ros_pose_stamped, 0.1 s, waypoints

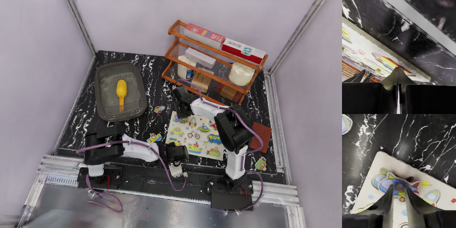R 344 -63 35, 42 18 -89, 37 -93 -2, 12. L 174 -29 15, 43 -26 -87, -36 83 -42, 0. Camera -165 -34 975, 48 3 -88, 6 -100 1
right_pose: {position: {x: 0.3443, y: -0.0631, z: 0.0350}, orientation: {x: -0.955, y: -0.180, z: -0.228, w: 0.053}}
right_gripper: {position: 0.0125}
left_pose: {position: {x: 0.1745, y: -0.0285, z: 0.0146}, orientation: {x: -0.227, y: 0.939, z: -0.181, w: 0.184}}
left_gripper: {position: 0.0000}

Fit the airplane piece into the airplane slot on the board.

right_pose: {position: {x: 0.3457, y: -0.0600, z: 0.0359}, orientation: {x: -0.953, y: -0.178, z: -0.242, w: 0.041}}
right_gripper: {position: 0.0000}
left_pose: {position: {x: 0.1615, y: -0.0113, z: -0.0072}, orientation: {x: -0.231, y: 0.949, z: -0.149, w: 0.153}}
